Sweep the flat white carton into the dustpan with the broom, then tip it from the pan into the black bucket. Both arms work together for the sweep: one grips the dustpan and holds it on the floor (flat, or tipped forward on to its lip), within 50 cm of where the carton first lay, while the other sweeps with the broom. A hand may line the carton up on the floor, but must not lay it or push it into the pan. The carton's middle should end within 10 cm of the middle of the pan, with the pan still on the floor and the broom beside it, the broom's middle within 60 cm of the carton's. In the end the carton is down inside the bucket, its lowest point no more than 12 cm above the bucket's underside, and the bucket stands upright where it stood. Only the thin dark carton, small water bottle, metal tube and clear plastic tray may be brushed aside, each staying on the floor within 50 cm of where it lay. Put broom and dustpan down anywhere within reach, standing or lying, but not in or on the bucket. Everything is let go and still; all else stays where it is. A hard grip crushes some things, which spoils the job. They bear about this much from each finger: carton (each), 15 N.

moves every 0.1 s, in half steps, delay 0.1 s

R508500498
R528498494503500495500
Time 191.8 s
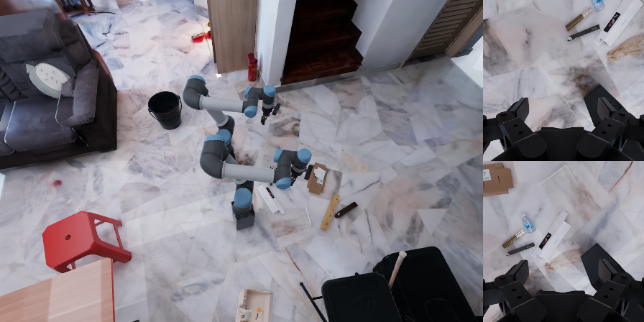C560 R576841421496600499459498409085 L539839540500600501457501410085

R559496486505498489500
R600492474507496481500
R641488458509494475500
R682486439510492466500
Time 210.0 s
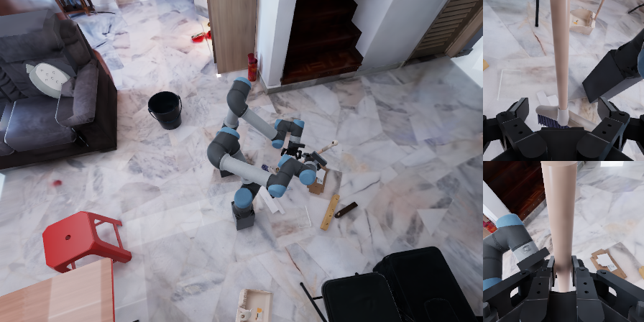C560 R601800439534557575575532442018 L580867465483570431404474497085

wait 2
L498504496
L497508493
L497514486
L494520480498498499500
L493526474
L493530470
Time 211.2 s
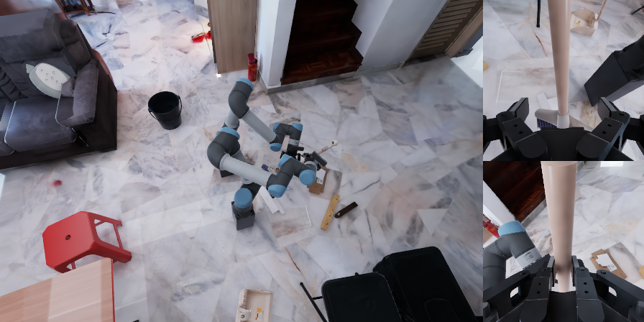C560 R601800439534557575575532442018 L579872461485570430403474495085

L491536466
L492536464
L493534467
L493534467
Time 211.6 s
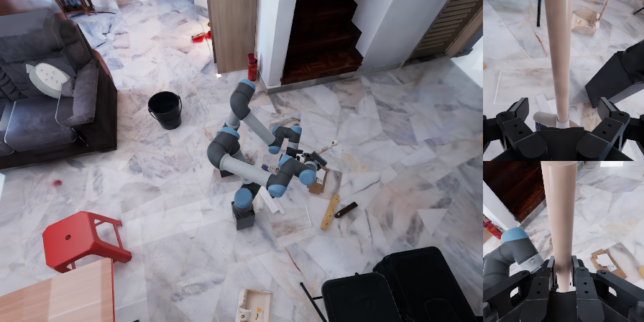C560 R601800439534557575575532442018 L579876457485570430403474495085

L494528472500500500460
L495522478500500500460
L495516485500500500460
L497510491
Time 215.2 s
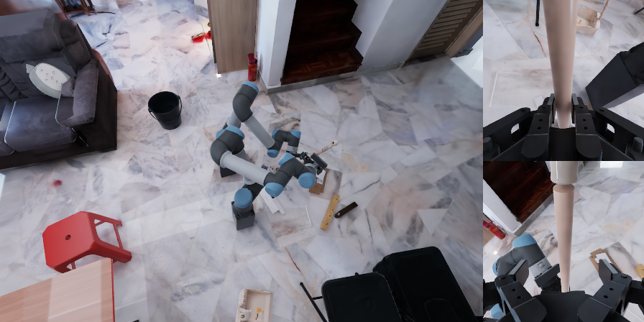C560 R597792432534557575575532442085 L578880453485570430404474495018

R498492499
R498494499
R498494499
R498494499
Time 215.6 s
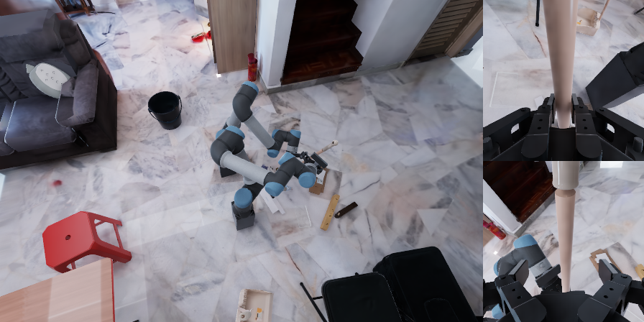C560 R597791432534557575575532442085 L578880453485570430404474495018

R498494499
R498496499
R501496498
R501496498
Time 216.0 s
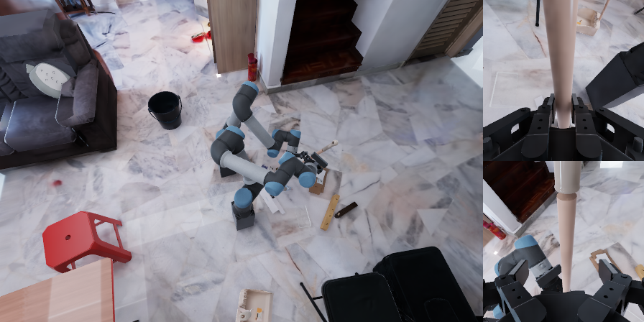C560 R597790432534557575575532442085 L578880453485570430404474495018

R501496498
R500496500
R498496499
hold
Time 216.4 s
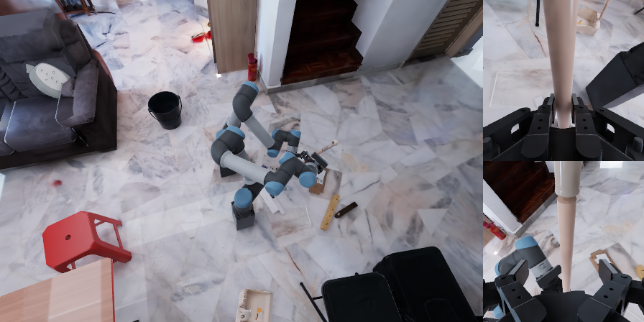C560 R597790432534557575575532442085 L578880453485570430404474495018

hold
hold
hold
hold
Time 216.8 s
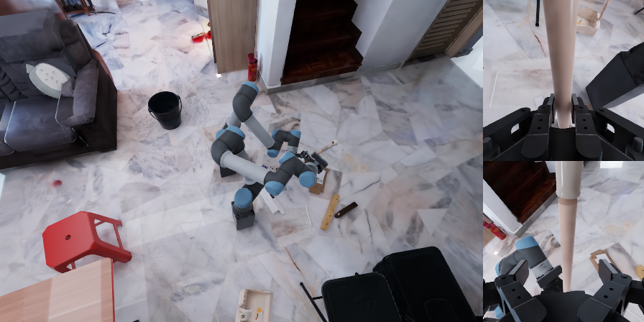C560 R597789432534557575575532442085 L578880453485570430404474495018

R504504493497502501500
R513508475497508501500
R528518445494516501500
R543530407493526500500
R557542363490536501500
R565554318487546501500
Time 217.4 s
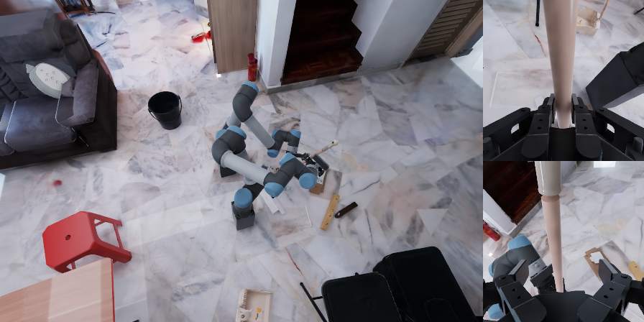C560 R600791426538558572571531437085 L578880453485570430404474495018

R565564273484556502500
R558574233482568503500
R541560281486554503500
R526564255483562504500
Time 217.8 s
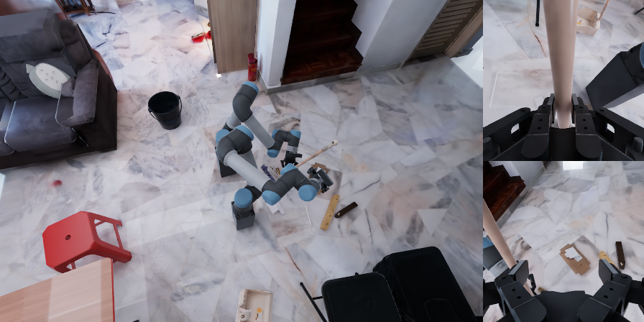C560 R608797401552563558556527421085 L578880453485570430404474495018

R504570227483570504500
R497556279486556503500
R476564242485566505500
R445568212483576504500
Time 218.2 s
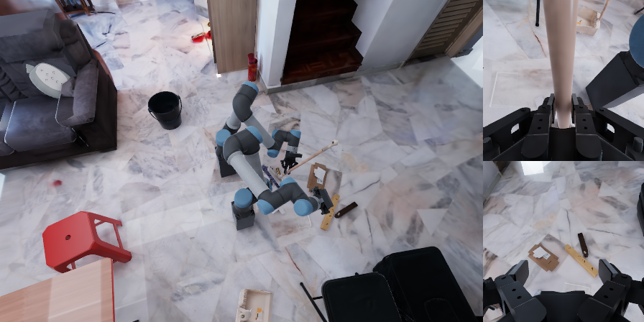C560 R610805372563567539533522408085 L578880453485570430404474495018

R448556267488562504500
R416562235485574505500
R430546305489554502500
R396554274486566503500
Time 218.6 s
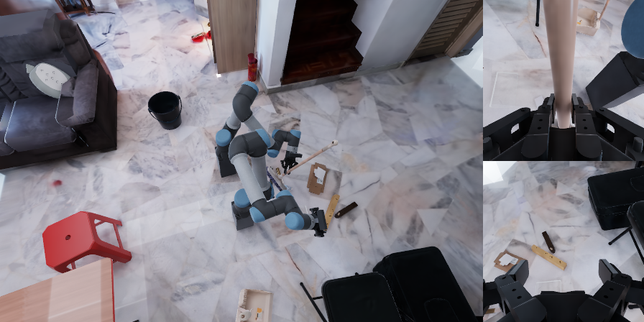C560 R604812341570570516506516402085 L578880453485570430404474495018

R355558248483578504500
R376548294488566504500
R335552275486576503500
R373538340489556502500
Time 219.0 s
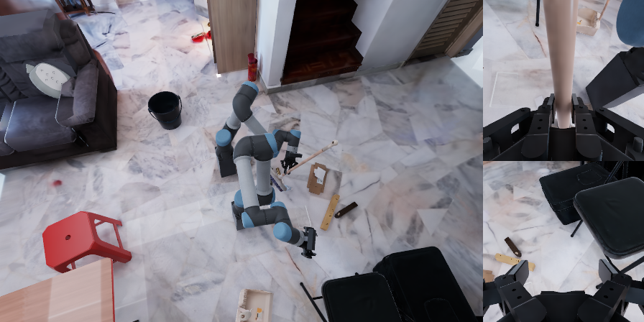C560 R590818314570571491478510403085 L578880453485570430404474495018

R334542322487566501500
R295546316486576503500
R326538353489562502500
R292538350486572503500
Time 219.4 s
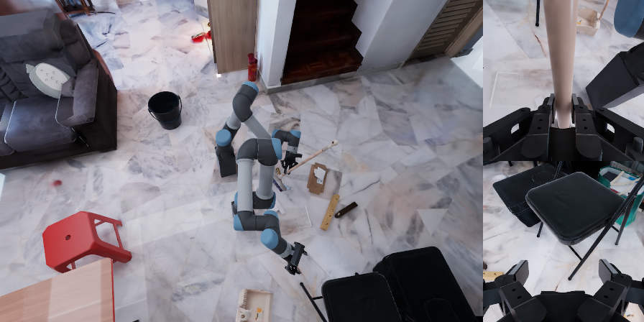C560 R571822292564571469452505412085 L578880453485570430404474495018

R271538360484576502500
R315530395487560501500
R295530401487564501500
R288528416487564501500
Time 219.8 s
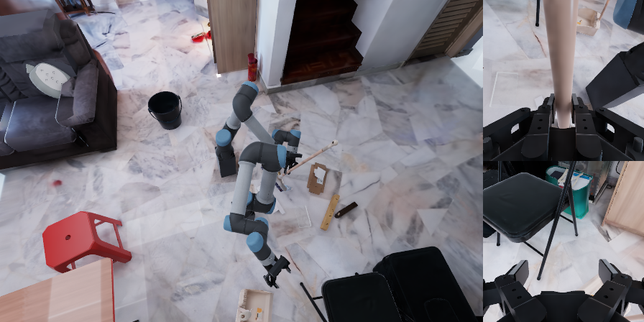C560 R547826275551569448429500430085 L578880453485570430404474495018

R277526428484566502500
R280524442484564502500
R301520458486558500500
R335516472488548500500
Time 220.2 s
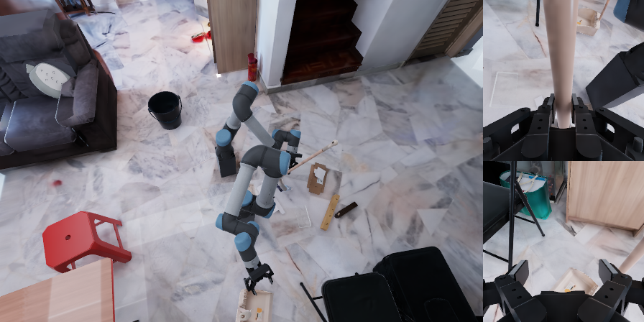C560 R521829266535566433413495451085 L578880453485570430404474495018

R379512484493536500500
R423508491496524500500
R457506496497514501500
R479504499498506499500
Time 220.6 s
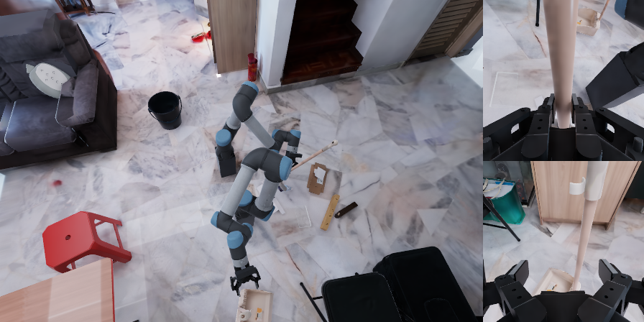C560 R505830263523563426406494466085 L578880453485570430404474495018

R490504501
R497504501
R499504502
hold
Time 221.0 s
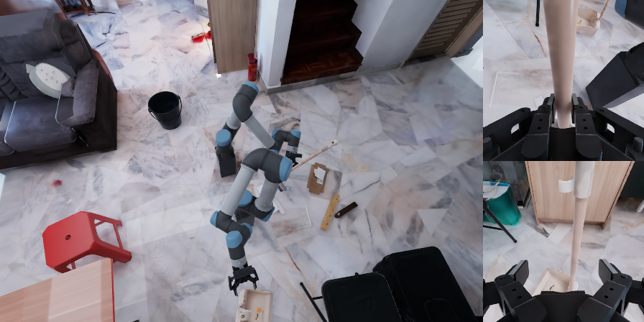C560 R503831263521563425406494468085 L578880453485570430404474495018

hold
hold
hold
hold
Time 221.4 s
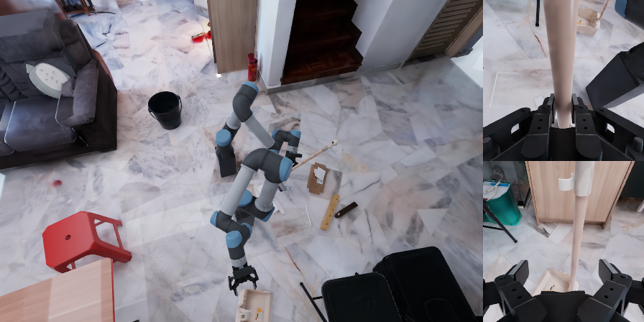C560 R503831263522562425406494468085 L578880453485570430404474495018

hold
R500500496 L496502502
R498504492 L495504504
R497508482499498502500 L486510510
R497512475 L481514514500502500490
R494514468497496501500 L475516520
R495516463 L472518522500504500490
R494516461498494499500 L470520524
